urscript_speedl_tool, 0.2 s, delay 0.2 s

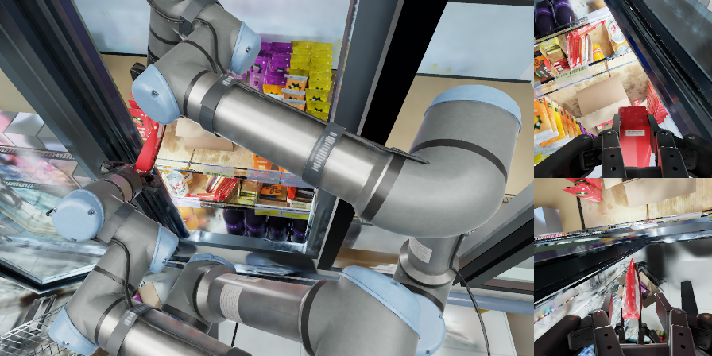R -251 528 556, -36 93 6, 90 36 -23, 48. L -319 653 472, -5 65 76, -90 -35 24, 29. Camera 928, -1 83 56, 100 2 0

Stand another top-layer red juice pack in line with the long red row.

speedl(in_tool([-0.011, 0.001, 0.158, -0.02, 0.04, -0.01]), a=5) # right
rq_move(116) # right
speedl(in_tool([0.000, 0.000, 0.000, 0.00, 0.00, 0.00]), a=5) # left
rq_move(253) # left
